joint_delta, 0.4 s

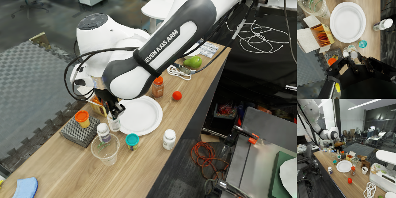R joints -7 32 20 -109 -18 139 -51, 621 137 165, 3 -1 -100, -97 26 -3, 27. Camera 295 430 723, 34 -56 -75, -86 -52 0

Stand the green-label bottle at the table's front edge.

R487475516478523483486473
